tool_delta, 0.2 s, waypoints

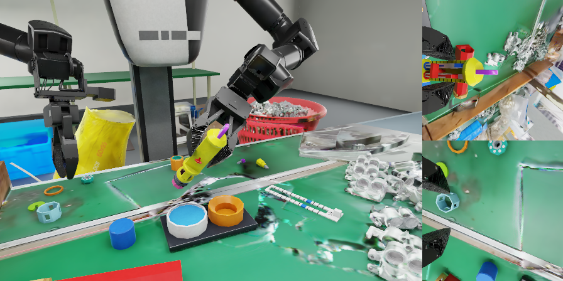R -341 277 533, 7 94 -33, 70 -28 -66, 55. L -20 190 430, -40 45 -80, -81 -59 7, 33. Camera 366, -1 34 94, 100 2 0

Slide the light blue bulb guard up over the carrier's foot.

R488499510506503509501 L500496499497508507484
